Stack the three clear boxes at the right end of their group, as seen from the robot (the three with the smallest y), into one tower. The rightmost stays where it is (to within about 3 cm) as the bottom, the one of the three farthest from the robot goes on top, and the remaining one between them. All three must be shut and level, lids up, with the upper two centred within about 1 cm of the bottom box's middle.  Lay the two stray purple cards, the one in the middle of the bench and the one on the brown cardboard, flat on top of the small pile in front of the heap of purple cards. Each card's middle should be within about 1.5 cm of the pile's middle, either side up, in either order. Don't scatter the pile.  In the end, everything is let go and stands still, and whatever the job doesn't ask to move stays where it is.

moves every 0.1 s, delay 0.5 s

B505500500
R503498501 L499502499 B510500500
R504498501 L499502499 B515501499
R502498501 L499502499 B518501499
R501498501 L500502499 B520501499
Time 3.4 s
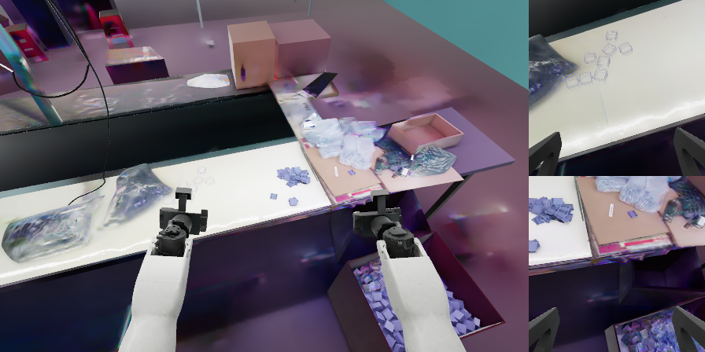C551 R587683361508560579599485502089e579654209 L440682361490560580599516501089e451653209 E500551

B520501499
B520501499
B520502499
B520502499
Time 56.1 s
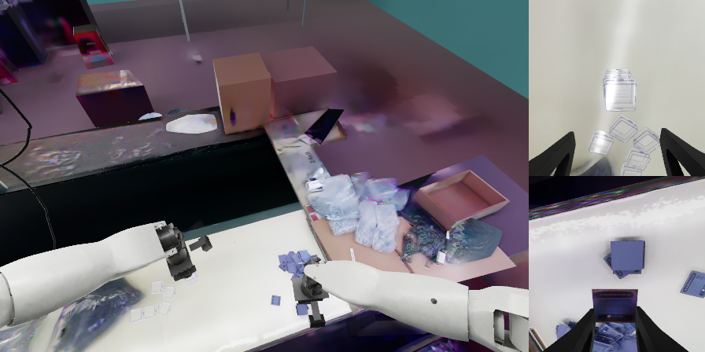C551 R536727305500600500400500491031e620621257 L436713323500600501548501412067e382595252 E500551

R495513489500498500500
R494515485
R496514486500498500500
R498507494
R499506499
R499507502e496506494
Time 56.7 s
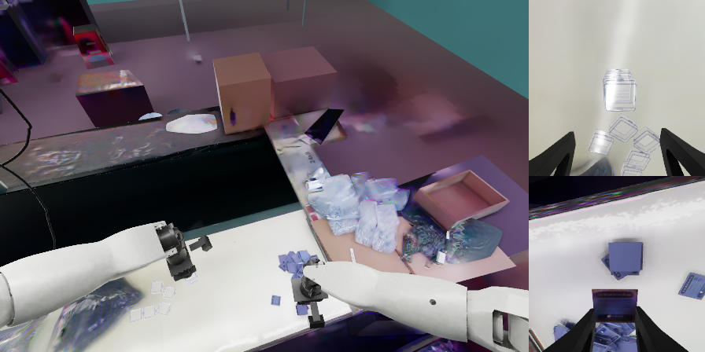C551 R535728304500600501401500490031e619622257 L436713323500600501548501412067e382595252 E500551

R500508501e495507493
R499509497
R499509497
R500509499500499500500
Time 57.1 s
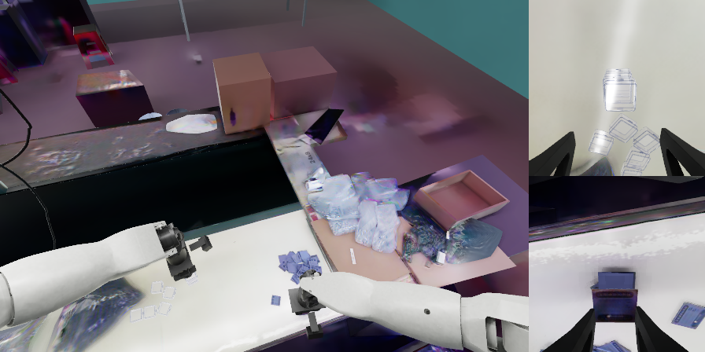C551 R534732298501600500401501487031e617624255 L436713323500600501548501412067e382595252 E500551

R500505500
R500502500
hold
hold
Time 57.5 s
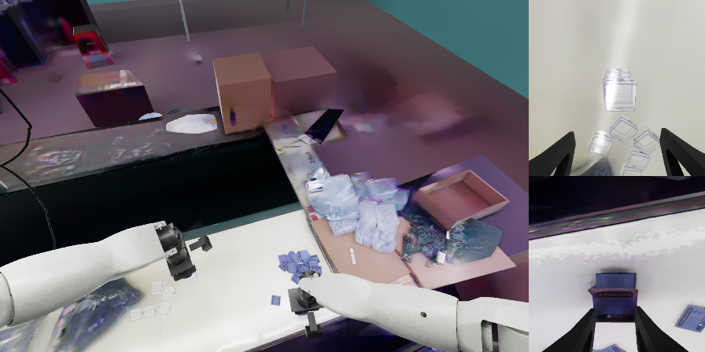C551 R534735299500600501401501487031e616626254 L436713323500600501548501412067e382595252 E500551

hold
R500503501
R500506501
R500507501
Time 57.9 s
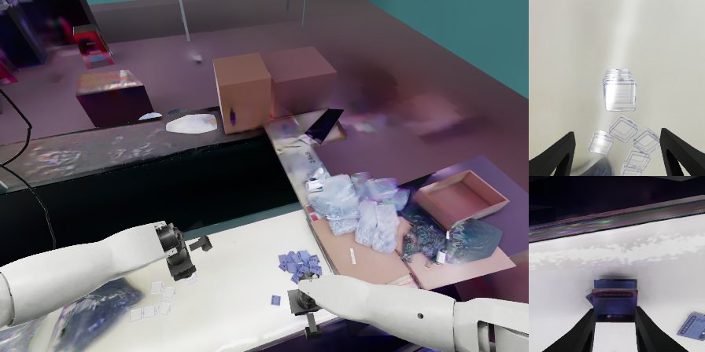C551 R534737299500600501401500487031e615626254 L436713323500600501548501412067e382595252 E500551

R499504500
R499502499
hold
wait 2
R500500500499500500527
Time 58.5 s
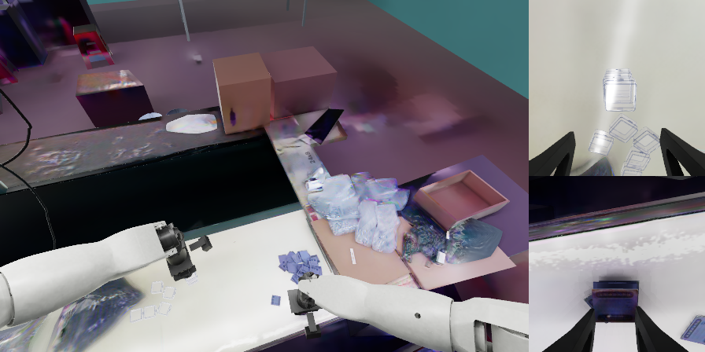C551 R534739300500600501401500487031e614626254 L436713323500600501548501412067e382595252 E500551

R500501499499500500527
R500500500500500500518
hold
hold
hold
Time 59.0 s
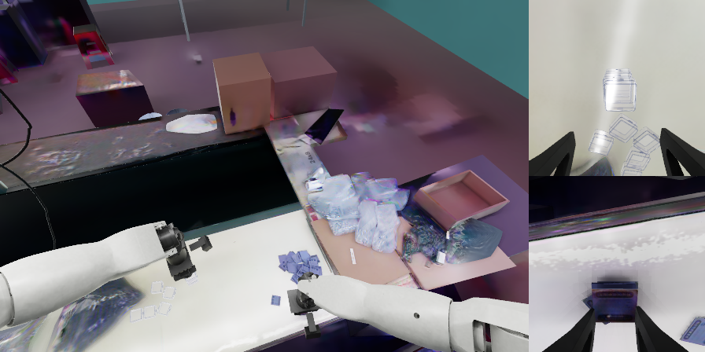C551 R534739300500600501401500486035e614627254 L436713323500600501548501412067e382595252 E500551

hold
R501484500
R501468500
R499474501
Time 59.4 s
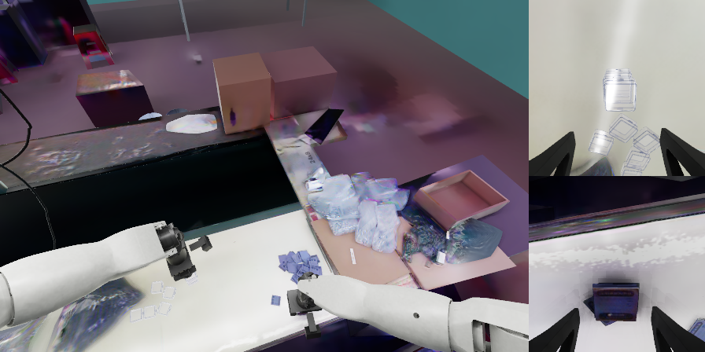C551 R534739300501600500401501486056e614626254 L436713323500600501548501412067e382595252 E500551

R506490506
R507499506
R504499504
R502499503
R502499502
R501500502
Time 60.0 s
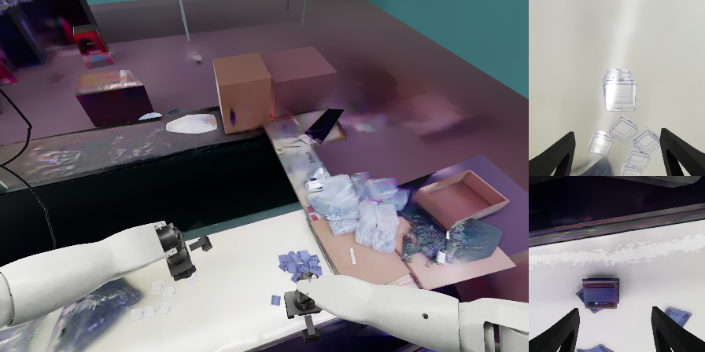C551 R531732297499600499401499486056e617625254 L436713323500600501548501412067e382595252 E500551

hold
hold
hold
hold
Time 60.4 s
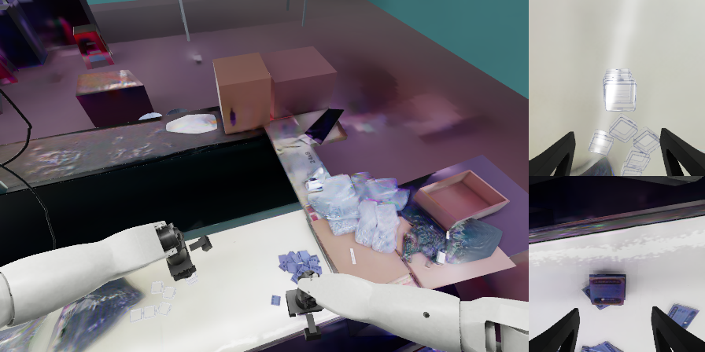C551 R532732297500600499401500486056e617625254 L436713323500600501548501412067e382595252 E500551

R485500503500506500500
R471499507500512500500
R472500504500509501500
R466499499499507503500
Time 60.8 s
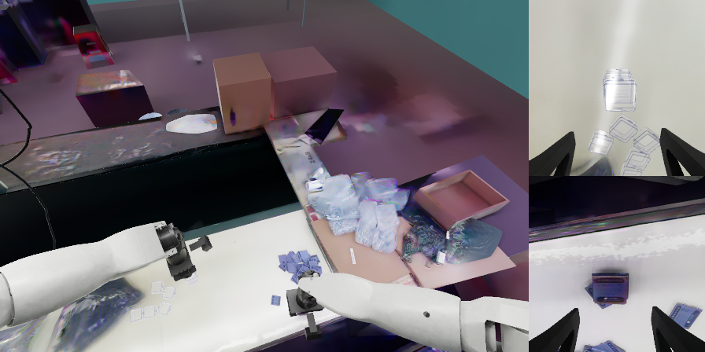C551 R533732298500600499401500486056e616625254 L436713323500600501548501412067e382595252 E500551

R473503496499508502500
R477504497499509500500
R480502500499507500500
R487502499499504501500
R486501498500503501500
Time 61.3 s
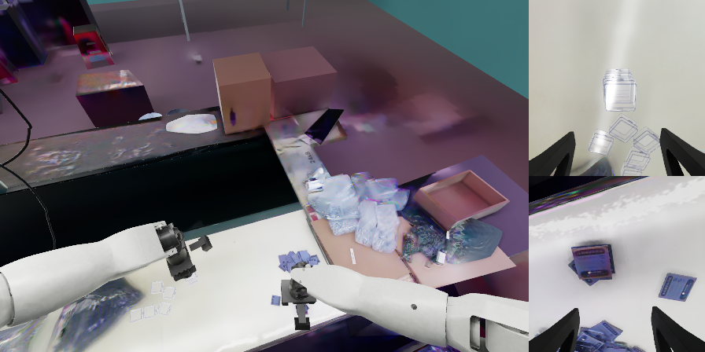C551 R526730304501600501400501498056e611627256 L436713323500600501548501412067e382595252 E500551

R488502497500504500500
R489502497499504500500
R487501497499503501500
R489501498499503501500
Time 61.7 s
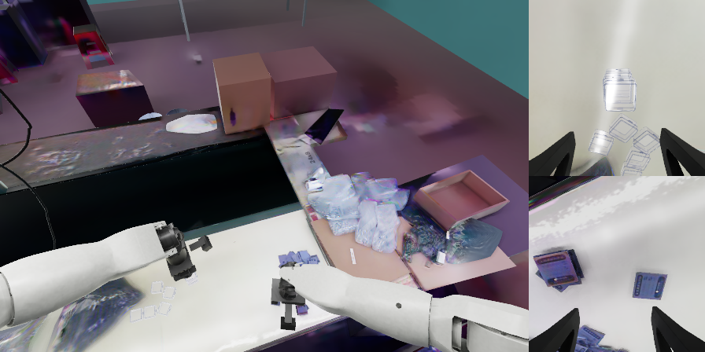C551 R519731304501600501400501508056e604630255 L436713323500600501548501412067e382595252 E500551

R490502498499504501500
R490502498499504500500
R492502496
R494501495
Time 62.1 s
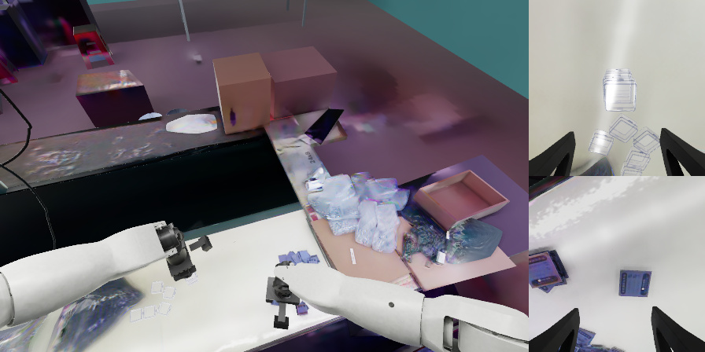C551 R516731305501600501401501512056e602631256 L436713323500600501548501412067e382595252 E500551

R497501496
R499502496
R499502496
R499501496
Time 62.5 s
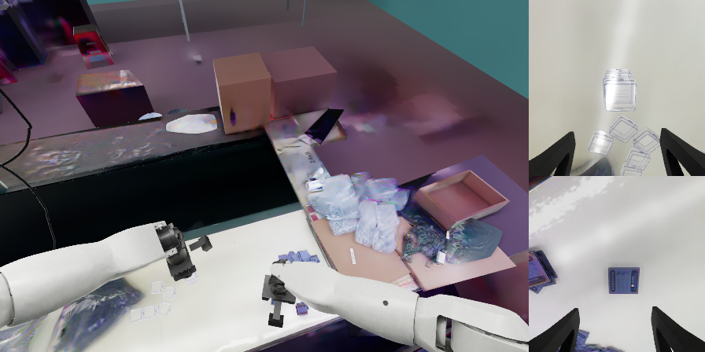C551 R514731306501600501401501517056e599632256 L436713323500600501548501412067e382595252 E500551

R499501497
hold
hold
hold
R498509501500499501500
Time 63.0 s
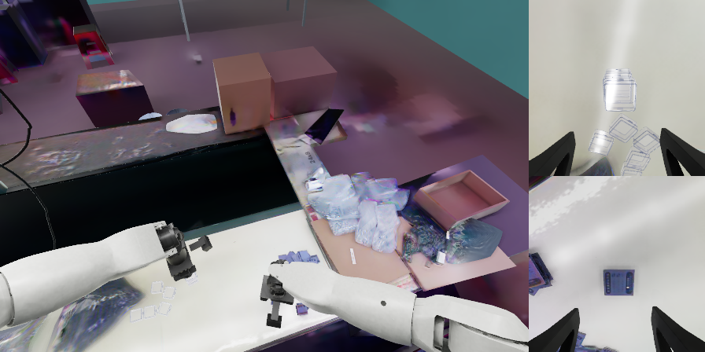C551 R513731305501600500401501517056e598632256 L436713323500600501548501412067e382595252 E500551

R498516503
R497517503501498500500
R497514501
R496512499
R497510499
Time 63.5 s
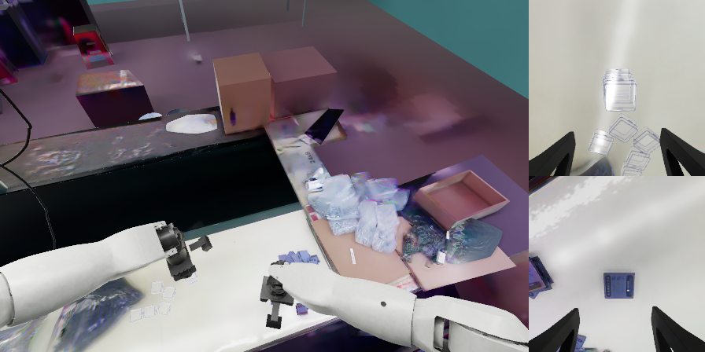C551 R513732305500600500402500517056e598632255 L436713323500600501548501412067e382595252 E500551

R499508500
R499508499
R499505499
R498504499
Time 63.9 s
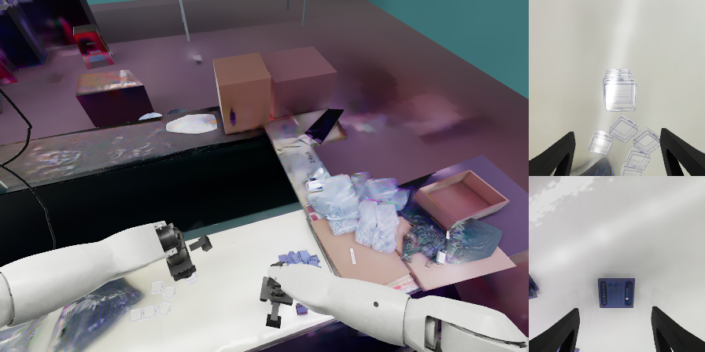C551 R512737306500600501401500517056e595633256 L436713323500600501548501412067e382595252 E500551

R498504499
R498504499
R498503499
R499503499
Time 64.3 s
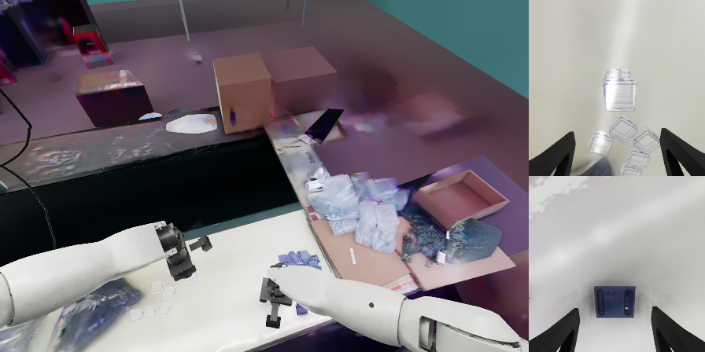C551 R512740306500600501401500517056e593634255 L436713323500600501548501412067e382595252 E500551

R499502499
R499502499
R498501499
R498501499
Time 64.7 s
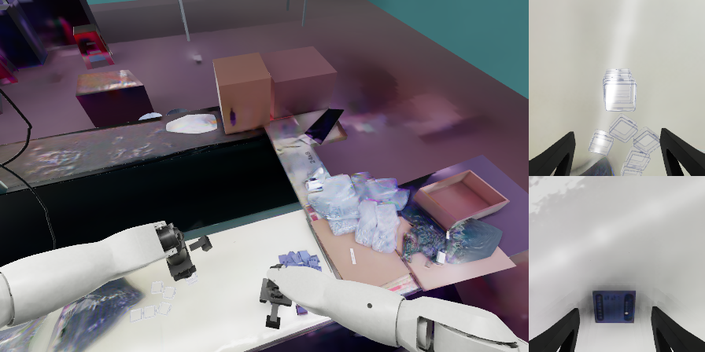C551 R512741306500600501401500517056e592634255 L436713323500600501548501412067e382595252 E500551

R498500499
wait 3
R499501500
hold
R499501499500500500495
R500501499500500500495
R499501500500500501492
R498501500500500501492
R497501500500500501492
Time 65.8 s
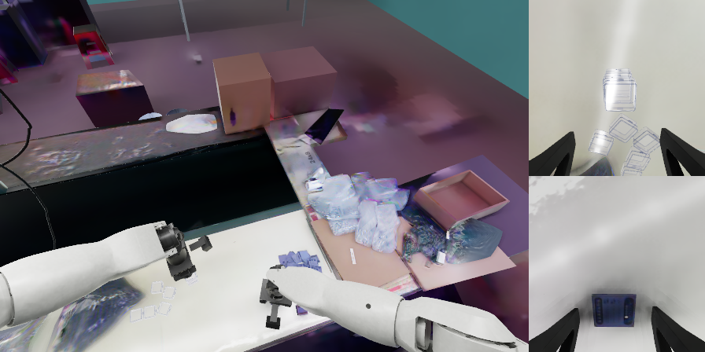C551 R512742306500600501401500516057e592634255 L436713323500600501548501412067e382595252 E500551

R497501500500501502492
R497501500500501502492
R497501500500501502492
R496501500500500502492
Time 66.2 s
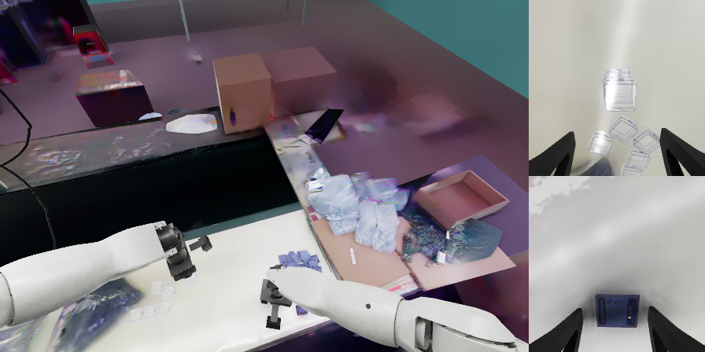C551 R513742306502600501401501515048e592634255 L436713323500600501548501412067e382595252 E500551

R496501500500500502492
R496501500500501502492
R495501500500501502494
R495501500
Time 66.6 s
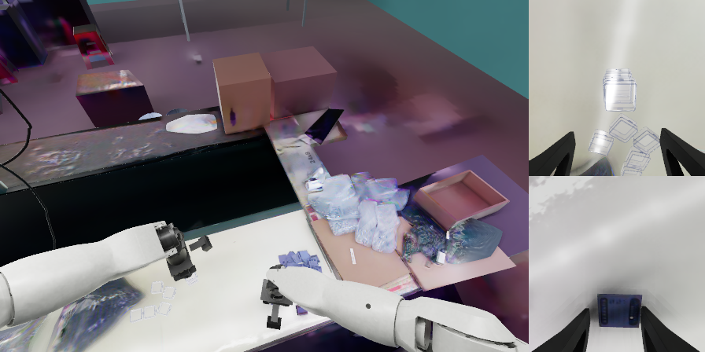C551 R513742306502600501401502515039e592634255 L436713323500600501548501412067e382595252 E500551

R495501500
R495501500
R495484500500499502506
R495468500500497502500
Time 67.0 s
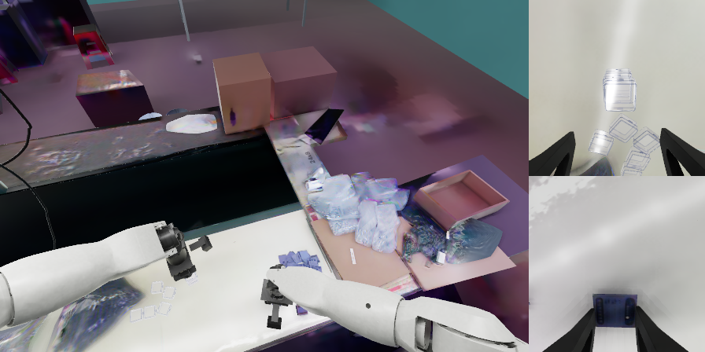C551 R513742306502600500401502515031e592634255 L436713323500600501548501412067e382595252 E500551

R510458499501491501500
R529458500501487500500
R547475504501489498500
R548492504501492497500
R536500499501494498500
R525500496501495499500
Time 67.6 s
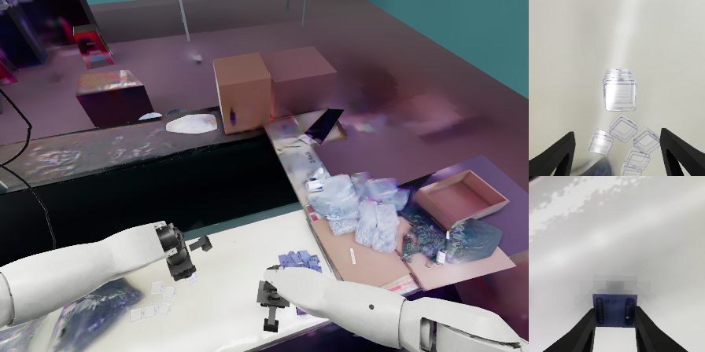C551 R508735302498600499401498511031e595633255 L436713323500600501548501412067e382595252 E500551

R513498498500497500500
R512498501500498499500
R512499501501498499500
R512499501501497500500
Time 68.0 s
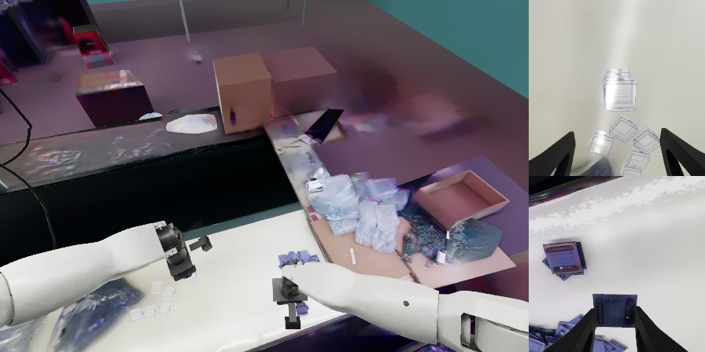C551 R524727303500600500400500495031e610627257 L436713323500600501548501412067e382595252 E500551

R516500501
R516499502500499499500
R513498502501498499500
R511498502
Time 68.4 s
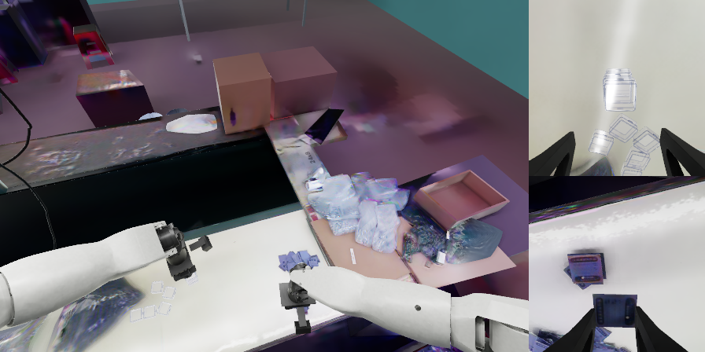C551 R526727300499600500400499491031e614626255 L436713323500600501548501412067e382595252 E500551

R510498503501499499500
R508498504
R505498505
R504498505
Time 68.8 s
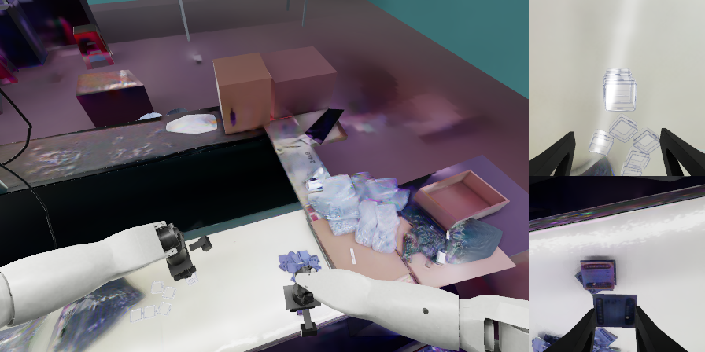C551 R530728299499600500401499488031e616625255 L436713323500600501548501412067e382595252 E500551

R503498505
R503498504
R503499502
R502499501
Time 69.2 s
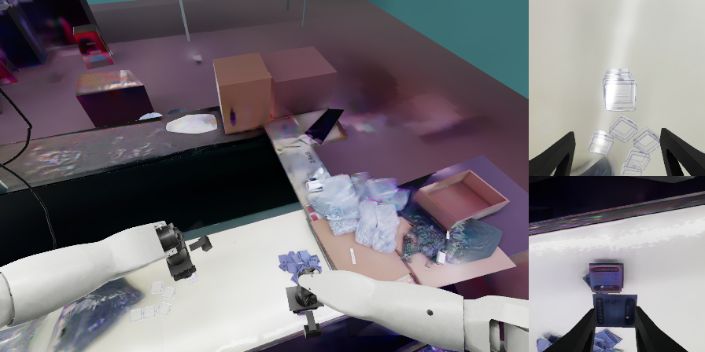C551 R531728299499600500401499486031e618624254 L436713323500600501548501412067e382595252 E500551

hold
hold
hold
hold
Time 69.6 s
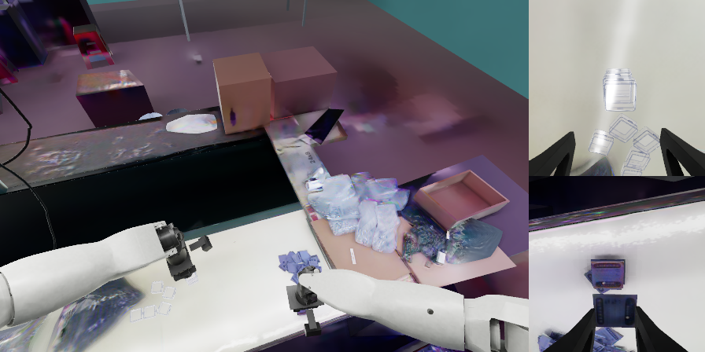C551 R532728300499600500401499486031e618624255 L436713323500600501548501412067e382595252 E500551

R501509497
R502516495
R501519493
R501516494
R495511493
R495509495
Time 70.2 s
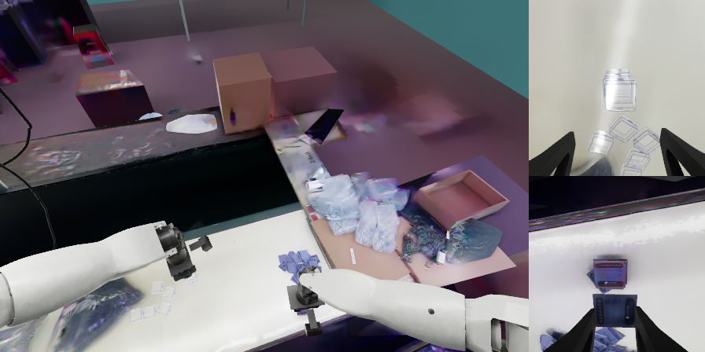C551 R532728300499600501401499486031e618624254 L436713323500600501548501412067e382595252 E500551

R496509497
R497510497
R497510496
R496510495
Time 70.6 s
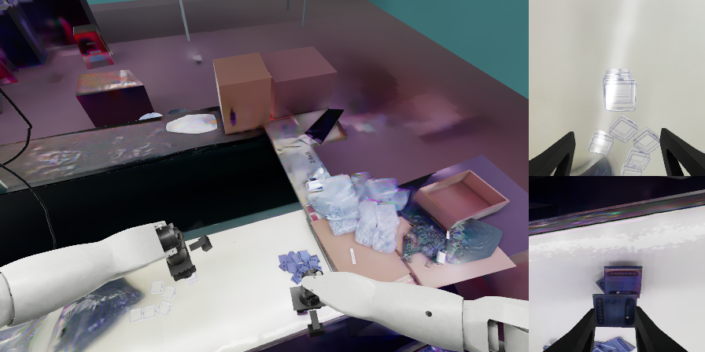C551 R535733300500600501401501486031e618624254 L436713323500600501548501412067e382595252 E500551

R496509495
R497506496
R497503496
R497502497
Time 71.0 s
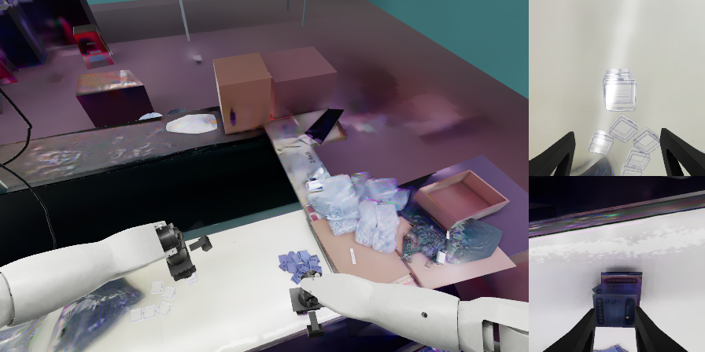C551 R535736300500600501401500486031e616625254 L436713323500600501548501412067e382595252 E500551

R497502497
R497502497
R497502497
R497502497
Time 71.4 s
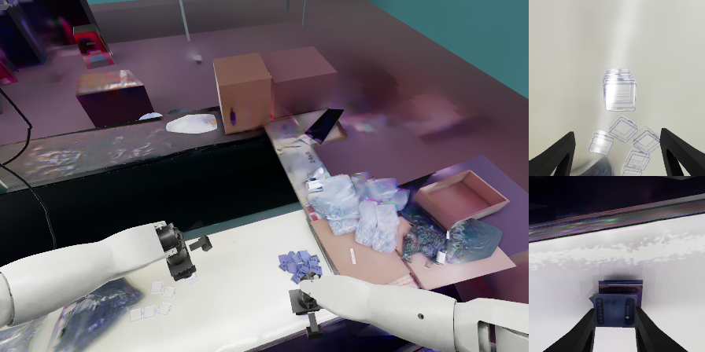C551 R535738300500600501401500486031e615626254 L436713323500600501548501412067e382595252 E500551

R498501498
hold
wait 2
R500500500500500500527
R500500500500500500527
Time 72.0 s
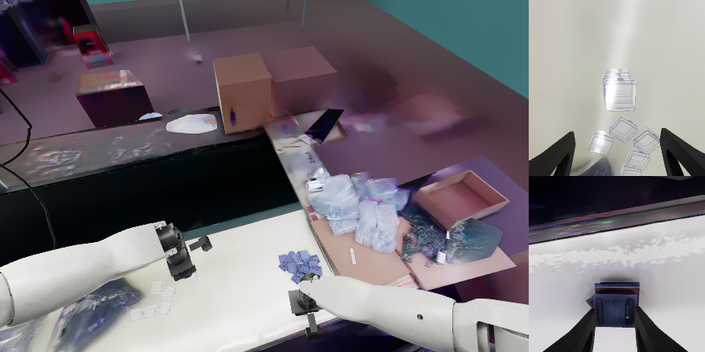C551 R534738299500600501401500487031e615626254 L436713323500600501548501412067e382595252 E500551

R500500500500500500519
hold
hold
hold
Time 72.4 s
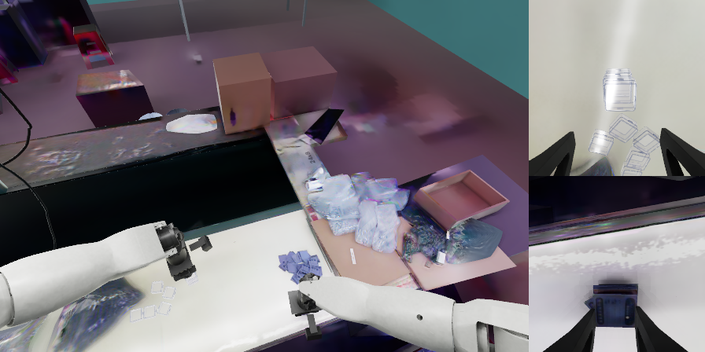C551 R534738299500600501401500486039e615626253 L436713323500600501548501412067e382595252 E500551

hold
R500482500
R500464500
R498454500
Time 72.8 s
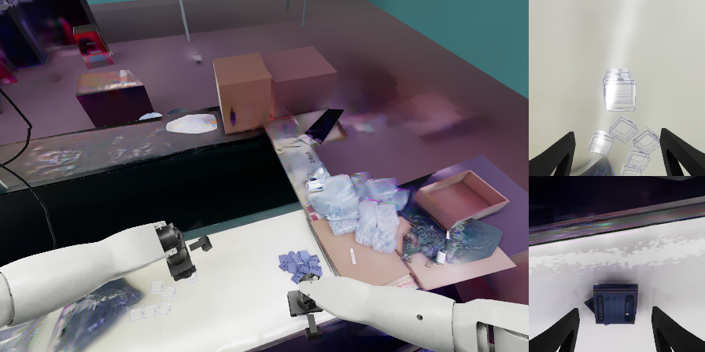C551 R534738299500600501401500486057e615626253 L436713323500600501548501412067e382595252 E500551

R506454506
R507471508
R505489506
R503499503
R502500500
R502500499
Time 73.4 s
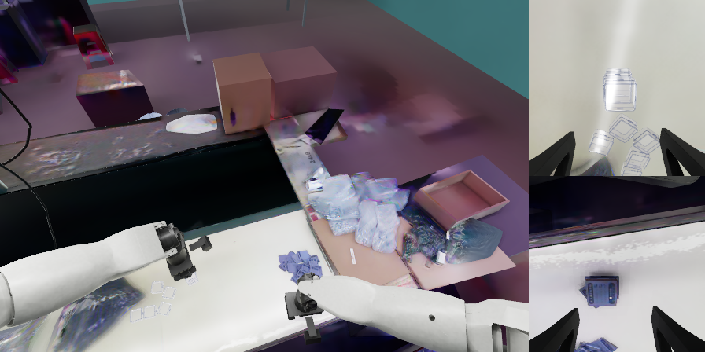C551 R531727295499600500401499486057e619624253 L436713323500600501548501412067e382595252 E500551

R502500499
hold
hold
hold
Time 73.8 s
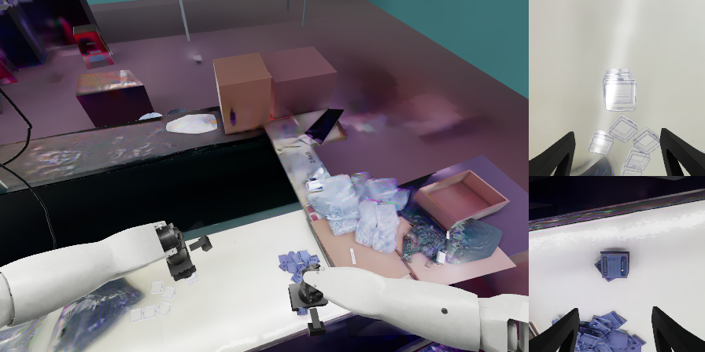C551 R533721299499600502401500487057e622621254 L436713323500600501548501412067e382595252 E500551

hold
hold
hold
hold
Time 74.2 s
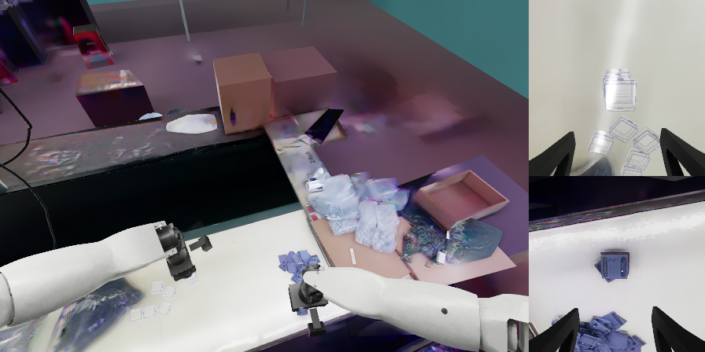C551 R533721299499600501401500486057e622621254 L436713323500600501548501412067e382595252 E500551

hold
hold
hold
hold
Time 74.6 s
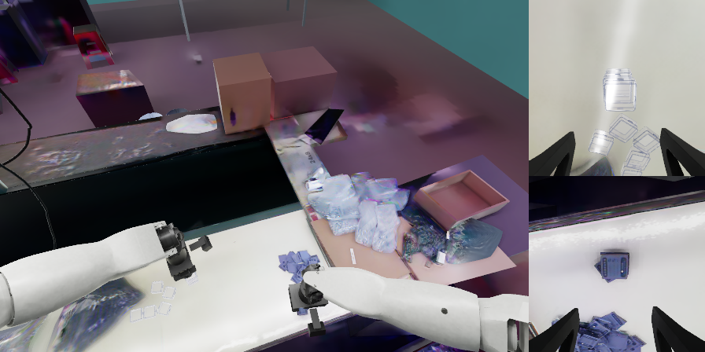C551 R533721299499600501401500486057e622621254 L436713323500600501548501412067e382595252 E500551

done
